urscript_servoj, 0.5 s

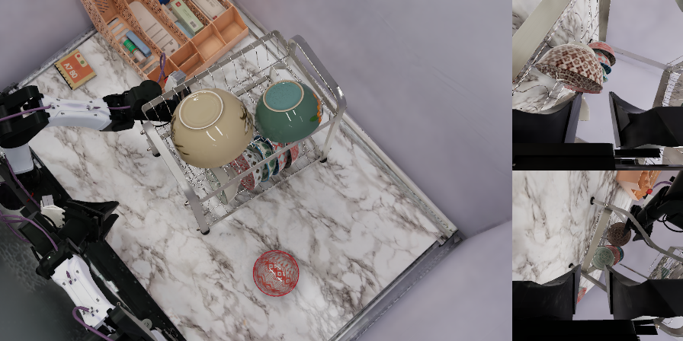R joints 92 92 66 -34 48 -41, 123 38 170, 72 35 -60, 51 32 80, 38. L joints -20 106 56 28 15 -97, 454 60 143, 75 -55 -38, 43 -4 90, 49. Camera 222 -401 1592, 16 19 -97, 75 -66 0
servoj([1.6106, 1.6116, 1.1546, -0.5898, 0.8382, -0.7136]) # right
rq_move(141) # right
servoj([-0.3429, 1.8579, 0.9850, 0.4809, 0.2635, -1.6907]) # left
rq_move(109) # left

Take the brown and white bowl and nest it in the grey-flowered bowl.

rq_move(140) # right
servoj([-0.3533, 1.9162, 1.0416, 0.4996, 0.2556, -1.6956]) # left
rq_move(108) # left
